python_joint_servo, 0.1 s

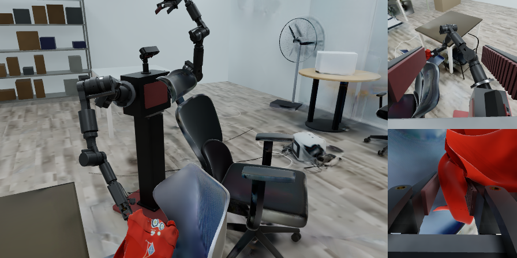R joints -22 14 -47 -70 118 -21 -36, 598 -807 597, 73 -18 -66, 45 -61 65, 32. L joints -77 85 -73 -44 -84 108 -32, 106 -15 1453, 15 -87 -47, -99 -16 -1, 74. Camera 1330 -1475 1393, -53 78 -34, 83 56 0
right.servo_j([-0.391, 0.236, -0.821, -1.227, 2.054, -0.374, -0.620])
right.gripper.move(0.032)
left.servo_j([-1.342, 1.476, -1.269, -0.766, -1.464, 1.878, -0.558])
left.gripper.move(0.074)

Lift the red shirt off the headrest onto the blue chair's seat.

right.servo_j([-0.453, 0.283, -0.819, -1.188, 2.049, -0.417, -0.573])
right.gripper.move(0.022)
left.servo_j([-1.341, 1.481, -1.269, -0.759, -1.467, 1.880, -0.555])
left.gripper.move(0.075)
